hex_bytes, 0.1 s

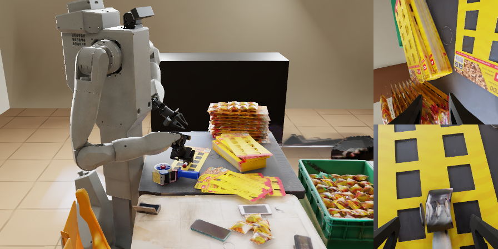R -8 887 1877, 24 79 57, 92 0 -38, 78. L -12 764 2075, 81 54 -26, -51 84 16, 29. Camera 922, 0 34 94, 100 0 0

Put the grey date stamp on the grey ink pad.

8067F783F8078027F83DF800800800800800800A96
